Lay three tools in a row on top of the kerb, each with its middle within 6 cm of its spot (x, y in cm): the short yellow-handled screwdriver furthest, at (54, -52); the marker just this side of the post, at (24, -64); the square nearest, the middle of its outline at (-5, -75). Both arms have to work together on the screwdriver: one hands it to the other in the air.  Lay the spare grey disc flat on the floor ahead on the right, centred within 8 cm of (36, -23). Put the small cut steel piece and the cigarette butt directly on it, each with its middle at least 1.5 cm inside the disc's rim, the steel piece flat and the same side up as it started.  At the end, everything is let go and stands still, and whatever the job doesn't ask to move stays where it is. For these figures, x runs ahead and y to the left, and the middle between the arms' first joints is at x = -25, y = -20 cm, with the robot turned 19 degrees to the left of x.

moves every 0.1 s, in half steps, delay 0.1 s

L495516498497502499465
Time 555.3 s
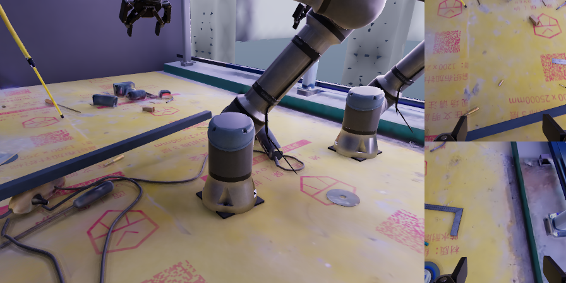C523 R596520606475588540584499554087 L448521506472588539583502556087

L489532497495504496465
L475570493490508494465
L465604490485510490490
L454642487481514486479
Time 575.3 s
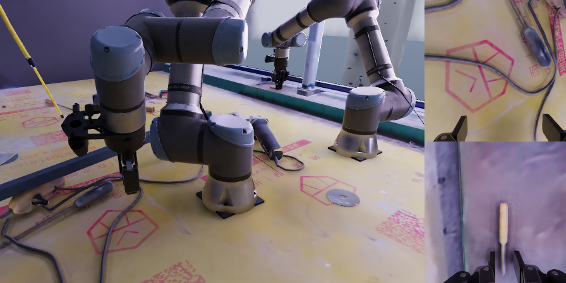C523 R596604689500600499580501560025 L457586401486590540471457586087

L672510353486456492500
L684510370486456492500
L698512391486458492500
L706512410486458492500
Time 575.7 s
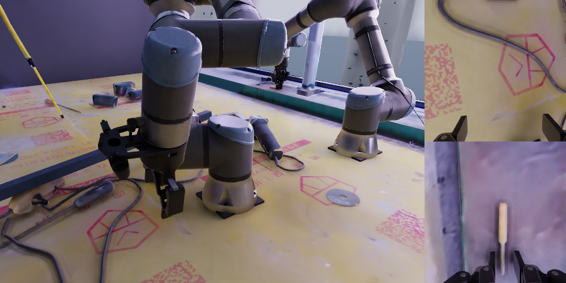C523 R597604689500600499580501560025 L475588382482593532454464581087

L714512433488458491500
L719514453488456491500
L722514479490456490500
L724512498490456490500
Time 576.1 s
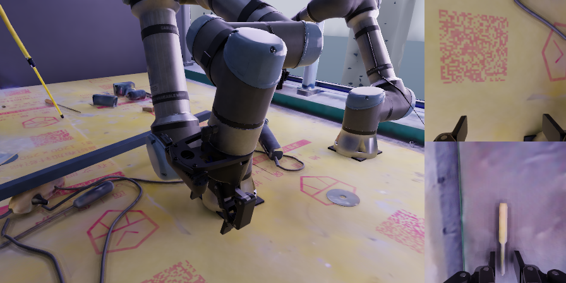C523 R597604689500600499580501560025 L504589370481596522437471572087

L722512524489456488500
L720512544490456487500
L713512569490458487500
L707512588492458486500
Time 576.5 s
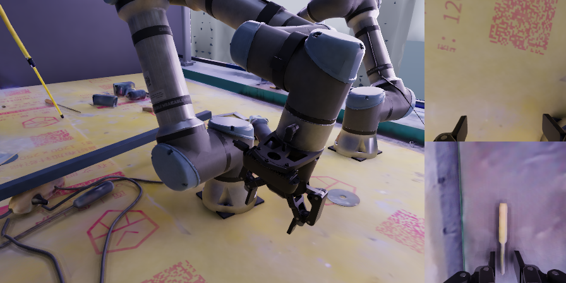C523 R597604689499600500580501560025 L530591372482597514424477560087

L695512611492458486500
L686512627492456486500
L669512646492456486500
L654512661494456485500
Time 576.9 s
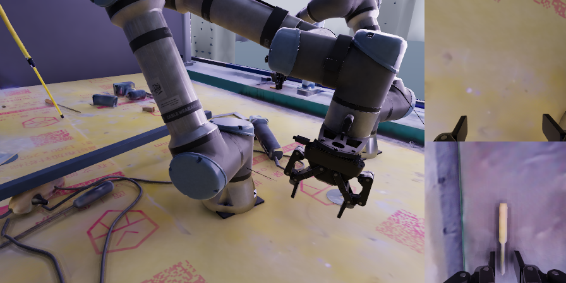C523 R597604689499600500580501560025 L555592384485599508413483547087

L636512678495456487500
L622512689497458486500
L610512697497458486500
L602512702497458486500
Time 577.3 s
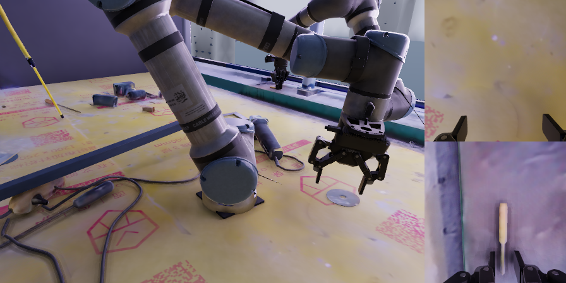C523 R597604689499600500580501560025 L572594404490599503405489530087

L596516703498458485500
L592518701498460485500
L579544678499464487500
L568566654499470489500
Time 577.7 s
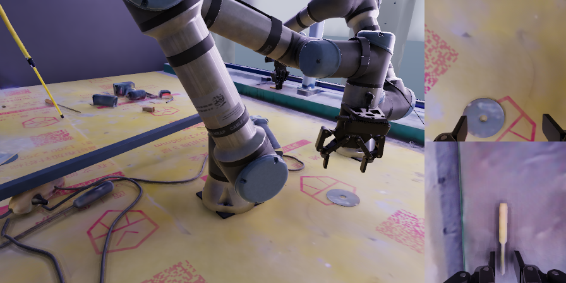C523 R597604689499600500580501560025 L583595425495600501401495515087

L550586614500478491500
L533596580499484494500
L519586547500490496500
L510574526
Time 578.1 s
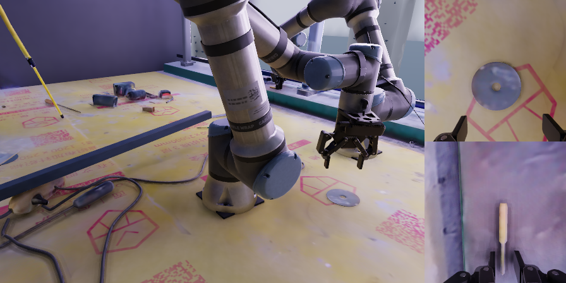C523 R597604689500600500580501560025 L591603442499600500400499504087

L505550513
L503532505
L501516502
L500508500
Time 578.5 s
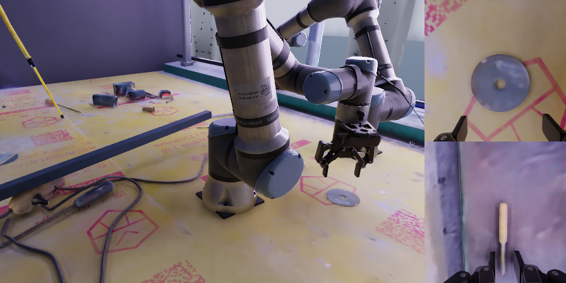C523 R597604689500600500580501560025 L592612445500600500400500501087

hold
hold
hold
hold
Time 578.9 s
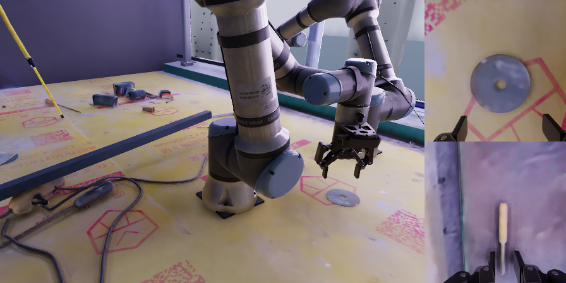C523 R597604689500600500580501560025 L592612445500600500400500501087

hold
R499484498
R498468497
R488448482500496500506
R475430468500492500506
R452442435500482500506
R432460407502474499506
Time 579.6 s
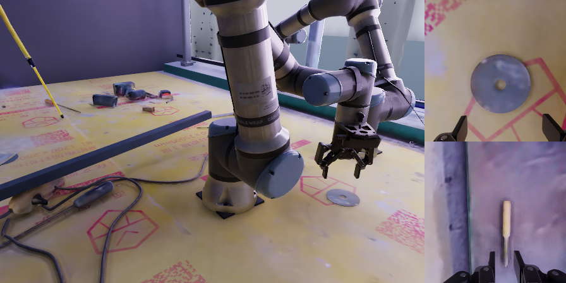C523 R595599687500600499579501561028 L592613445500600500400500501087

R411484373500466500500
R396500352500462500500
R386510337500458500500
R381516328500456500500
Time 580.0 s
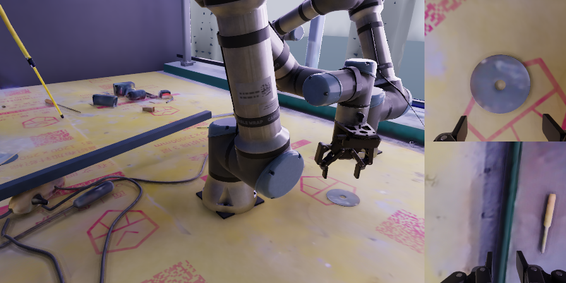C523 R587595676500600499572500569031 L592613445500600500400500501087

R379518325500454500500
R378520323500454500500
R378520323500454500500
R377522321500454500500
